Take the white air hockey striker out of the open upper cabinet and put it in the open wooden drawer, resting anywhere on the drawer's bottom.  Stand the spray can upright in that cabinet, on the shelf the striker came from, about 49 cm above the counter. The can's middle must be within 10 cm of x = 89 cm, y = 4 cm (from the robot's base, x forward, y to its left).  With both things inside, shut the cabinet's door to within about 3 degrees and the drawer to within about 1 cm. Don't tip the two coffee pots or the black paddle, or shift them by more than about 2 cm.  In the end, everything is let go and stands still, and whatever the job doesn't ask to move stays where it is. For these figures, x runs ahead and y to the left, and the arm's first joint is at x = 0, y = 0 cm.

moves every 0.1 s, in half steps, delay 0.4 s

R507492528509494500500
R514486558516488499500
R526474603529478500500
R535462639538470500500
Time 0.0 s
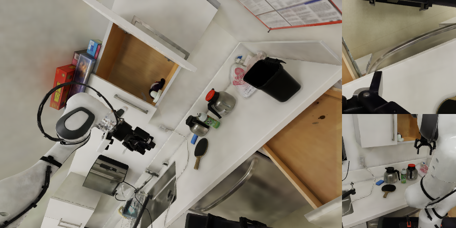C513 R405534361485598489408490537088e354475267

R544454667546464502500
R550450679548462501500
R552448687551460500494
R554446688551458500494
R555446690552458498494
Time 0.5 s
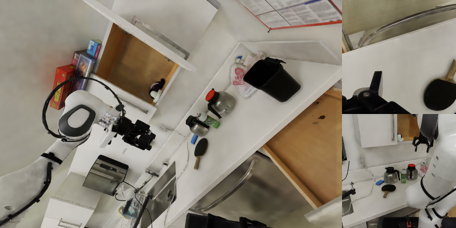C513 R408531374487599502404487526088e356474270

R555444690552456498500
R557444691553456496500
R557444691553458496500
R559446692554458495500
R559446692552460494500
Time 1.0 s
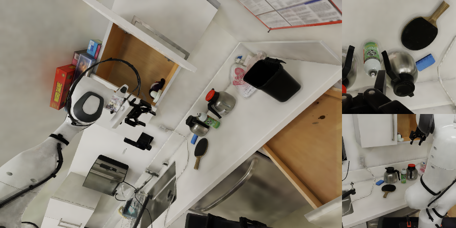C513 R415523406482593531402483496081e364473284

R557450678547464494495
R554454665544466492495
R548460636535472492500
R543466609528476493500
R531472570518484495500
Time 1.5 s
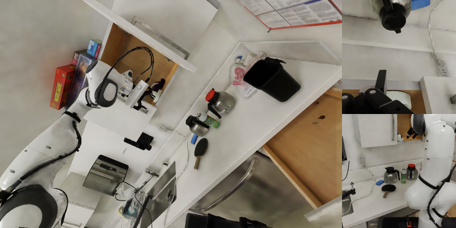C513 R422514438471578555406488467079e372476304

R520478541511488496500
R511480519505492498500
R505482509503494499500
R503482504503494499500
R504486502
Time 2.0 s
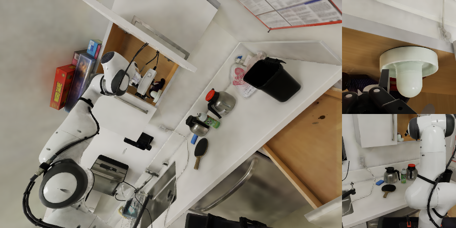C513 R429510459465568565411498454075e379483321

R504490502
R504496502
hold
hold
hold
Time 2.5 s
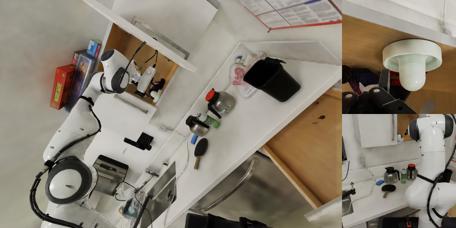C513 R429508460464567565412500452075e381485324

hold
hold
hold
hold
R488510521498504499500
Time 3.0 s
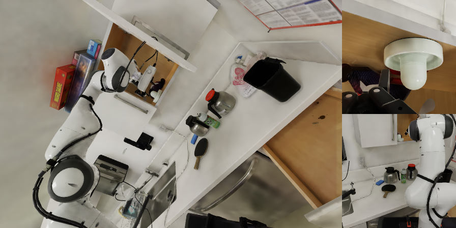C513 R430508461463567565413500451075e382486325

R477522544496506498500
R464534571493508497495
R457544595491512496495
R461546599492514494500
R468542595492514494500
R479532581495512493500
R486524571496510494500
R496512549498508495500
R504506533498508495500
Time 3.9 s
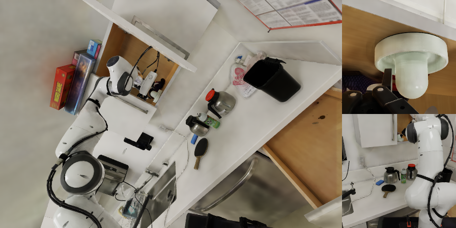C513 R421514472464569563413498452070e381490331

R508500521498508495460
R509498513498508495460
R508498511498508495460
R507500508497508496460
R505502507499506497460
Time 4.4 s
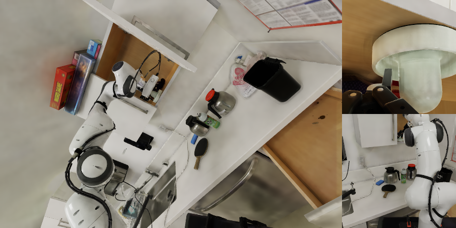C513 R418518481465570563412498452069e381495338

R503502508499504497460
R499502506501504498460
R500502504500502500460
hold
hold
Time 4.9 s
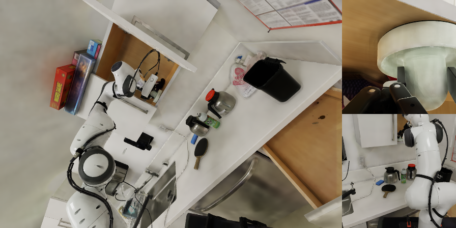C513 R419518482467570563411499455046e382496338

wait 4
R501488480500504500490
R500474462500508500490
R503470433500520500490
R499468404500528500490
R498472379499532502490
R495480362498530504490
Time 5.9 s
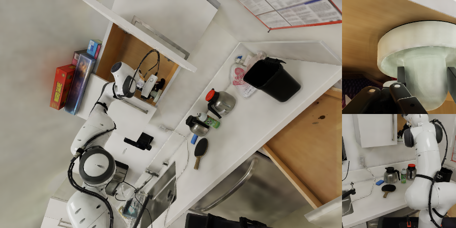C513 R419517483469571564410500457046e381495338

R493490366497526505490
R492500374499520506490
R485506406500512504490
R480508435500506504490
R477508460
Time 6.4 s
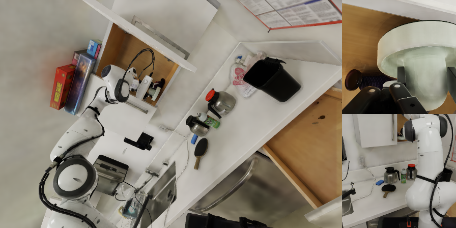C513 R424512472483571569404502473046e375485326

R479506474
R481504480
R483502481
R486498482
R490498484
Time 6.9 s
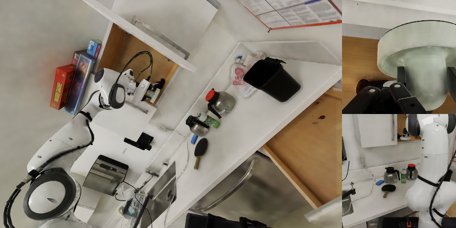C513 R425512461486571570402500480046e372478314

R495498491
hold
hold
R502502505
R502502505
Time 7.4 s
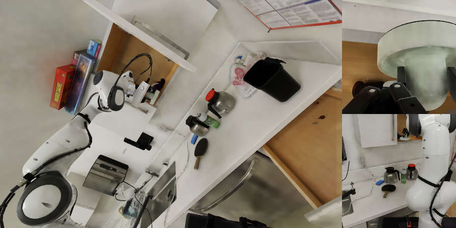C513 R423512458486570570402500480046e371477311

R502500505
R502500505
R502500505
R502500505
R502500505
R502500505
R517520488498504499490
R532538471498510499490
R553570441498518499490
R567594415496522500490
R573610389495526502490
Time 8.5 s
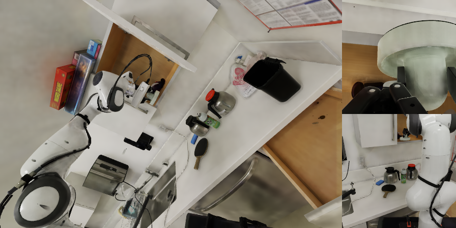C513 R423512458486570570402500480046e371477310

R575614372496526503490
R573616366496526503490
R571616366497526501490
R569618369499526502490
R571618374501526503490
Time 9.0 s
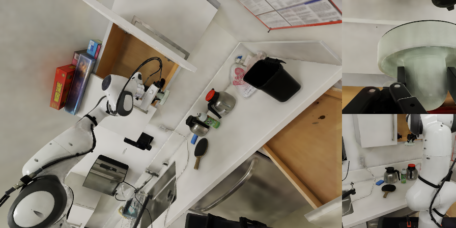C513 R435527450496572569400500494046e371476307

R573620380501528503490
R577618382499528502490
R579618387499528502490
R583620391500528500490
R591624397500530500490
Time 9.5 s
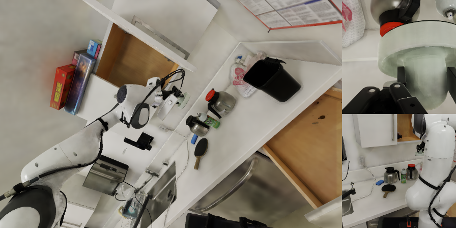C513 R452549429510574566401500514046e371475301

R596628402498530499490
R599630405496532498490
R601630409496532498490
R606630413498532499490
R614626419499532497490
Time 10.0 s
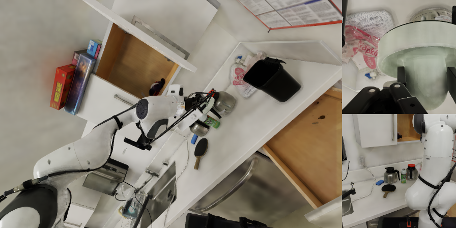C513 R468572409522574563406499534046e374476304

R621626423499532497490
R624626426500534496490
R625628429500534496490
R626630432500534496490
R629632435500534496490
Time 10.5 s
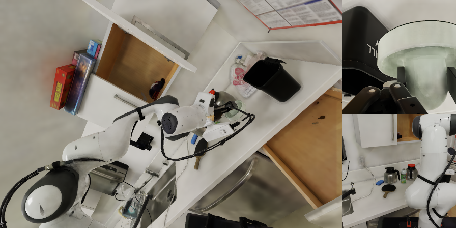C513 R484596392534576556416498554046e382482317

R630632436502532496490
R630634436503532495490
R630636436503532495490
R623644446503528493490
R616654458503524493490
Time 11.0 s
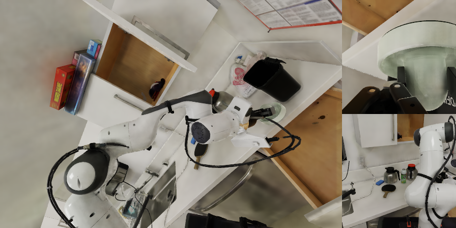C513 R503619376546577545431499572046e394496331

R597664478504516491490
R583672493505512489490
R566662505503506488490
R556650513503502488490
R547620514503498488490
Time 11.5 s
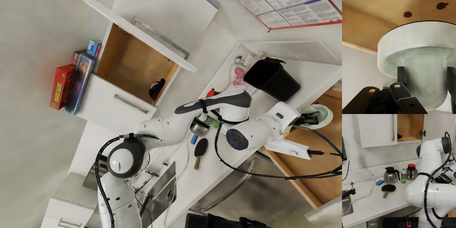C513 R521645365554576535446499584046e407519341

R541592511503498488490
R538566505503498490490
R534548503502498492490
R530526503503498493490
R529510500503500493490
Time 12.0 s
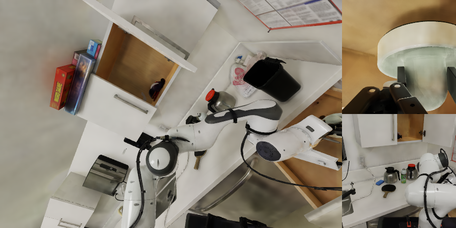C513 R527674365557575534450499587046e413546347

R526500497504500495523
R520500494504500495523
R520500492502500496523
R517500493502500496516
R514500493502500496507
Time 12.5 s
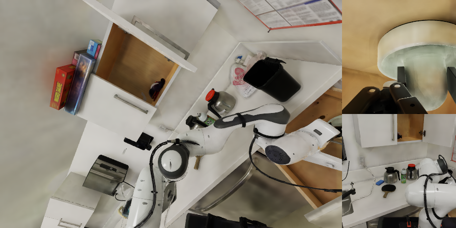C513 R529682366559574534449500586046e414557346

R511500496
R504500500
hold
R496500503
R496500503
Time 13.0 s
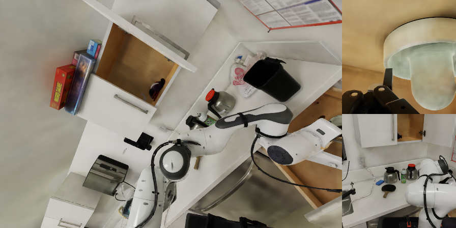C513 R531682365560572534450500586068e415558346

R496500503
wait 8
R493472497
R490444493
R475402488500496500508
R461364484500492500508
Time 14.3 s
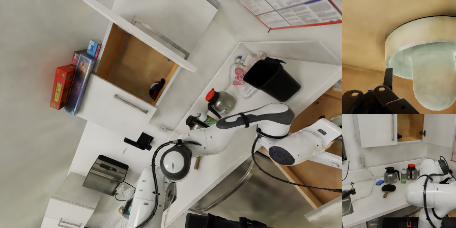C513 R532682366560572535449500586068e415557345

R436338481499484502506
R413326478501478503500
R385330489502472505500
R365336500504468506500
R344358525504466506500
R333376548504464506500
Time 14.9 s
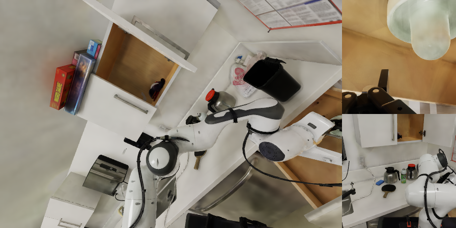C513 R531666365560571537446502584076e412543347

R326406572505466504500
R327428588505466504500
R333444595505468503500
R340454598505470503500
R349456598505470503500
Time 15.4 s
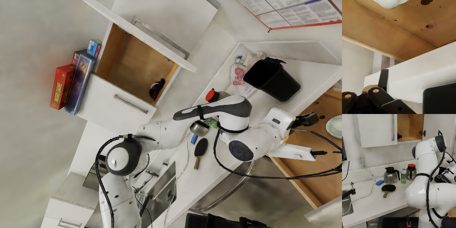C513 R512640371552571548431502572076e399515345

R355456599506472501500
R359454599504474500500
R360454597504474500500
R362454594503474499500
R364456594503476499500
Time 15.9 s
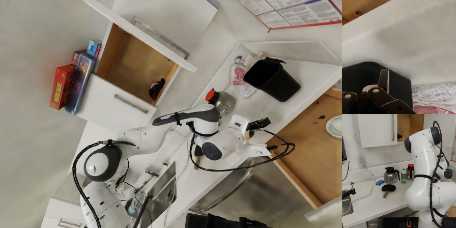C513 R484632393540570559417500556076e384502343

R367456594503476499500
R367458594501476498500
R372458592501476498500
R377458594501478498500
R394462587501480498500
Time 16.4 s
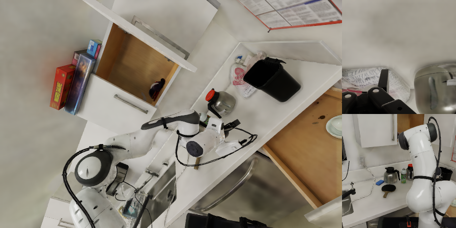C513 R459625416528567568408499539076e374496341

R407466578499482497500
R429474559499486497500
R444480547497488496500
R471486524496494498500
R489492508
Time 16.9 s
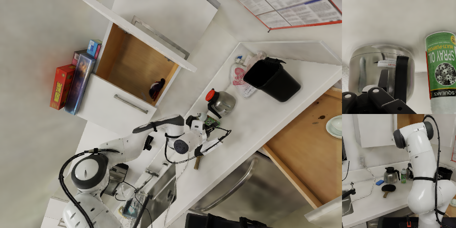C513 R434618436517565574403499523076e366494340

R502496496
R504500491
R504500491
R504500491
R503500493
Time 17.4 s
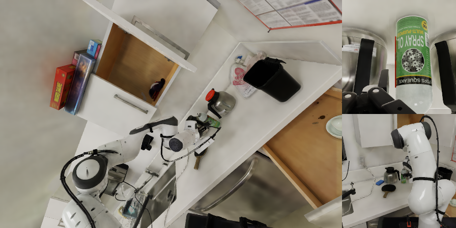C513 R425615444512564576401500516076e363494340

R502498496
hold
hold
hold
hold
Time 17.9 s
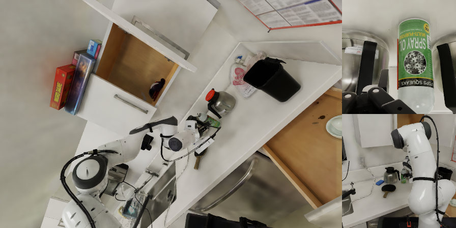C513 R425616443513565575401501516076e363494340

hold
hold
hold
R502502523503494499500
R509504546507490499500
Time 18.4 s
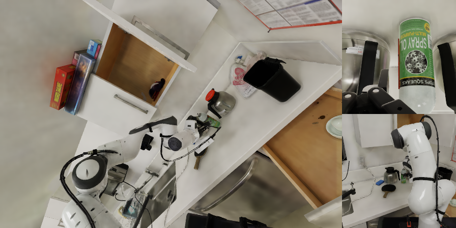C513 R426615443513566574401500517076e363494340

R516506578512486499500
R524514602513482500500
R530526605513482500500
R530532603511486501500
R525534592507490499500
R520532583504494500500
R513528575
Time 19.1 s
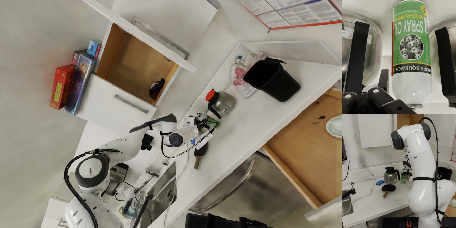C513 R426612452508562578401500510076e364496343

R513526570
R514524564
R515524561
R517524544
R517522530
